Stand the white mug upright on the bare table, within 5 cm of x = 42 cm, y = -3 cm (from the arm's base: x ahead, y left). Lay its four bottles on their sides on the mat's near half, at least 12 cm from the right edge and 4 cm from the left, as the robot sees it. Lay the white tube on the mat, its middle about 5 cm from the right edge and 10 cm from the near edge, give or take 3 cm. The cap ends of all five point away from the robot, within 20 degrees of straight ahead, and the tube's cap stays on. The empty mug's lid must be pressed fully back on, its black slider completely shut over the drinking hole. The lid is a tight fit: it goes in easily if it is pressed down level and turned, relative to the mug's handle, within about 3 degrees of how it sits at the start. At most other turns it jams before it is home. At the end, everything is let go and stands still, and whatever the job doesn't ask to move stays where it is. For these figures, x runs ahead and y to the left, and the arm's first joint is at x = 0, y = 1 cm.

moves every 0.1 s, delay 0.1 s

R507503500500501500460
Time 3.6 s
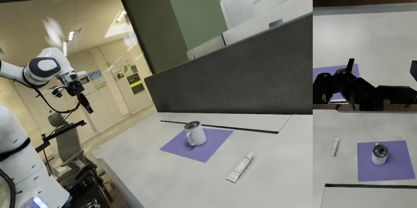C511 R405520449509599506451499587088e342414348

R514506500500502500460
R528511499500504501460
R541515499500506501460
R543516499500506501467
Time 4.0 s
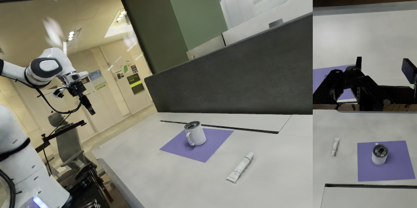C511 R409522448508599506454499589058e344413351

R546518500499505501475
R547518502499505501484
R549518502499505501493
R551519503500505502500
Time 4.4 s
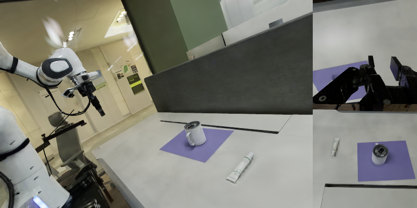C511 R421527447508600504461499592033e351410360

R552519503500505502500
R553520503500505502500
R553520502499505501500
R553521502499505501500
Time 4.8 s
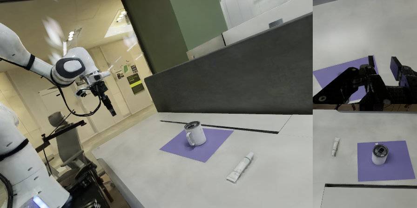C511 R435533447507600504467499595033e362407369

R552521503500505501500
R552521503500506502500
R552521503500507502500
R552520503500507501500
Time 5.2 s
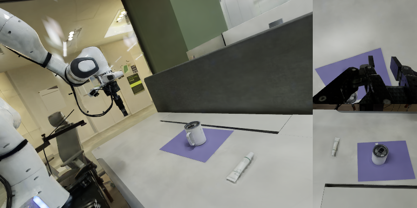C511 R448539446505600503472499596033e375407376

R553521503500508501500
R552521503500508501500
R552521502500508501500
R553521502500508500500
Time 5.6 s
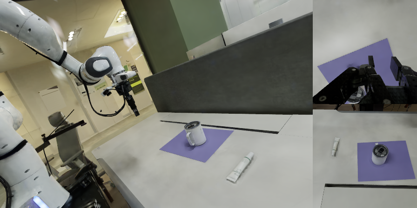C511 R462544446503600502479499598033e388410381

R553522502499508500500
R553522502499509500500
R553522502500509501500
R553522502500508501500
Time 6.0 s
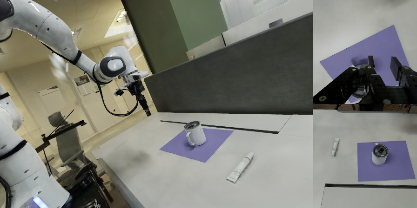C511 R476550446503600502486499599033e401415385

R552521501499508501500
R552522500499508501500
R550522499498508501500
R546521498498508502500
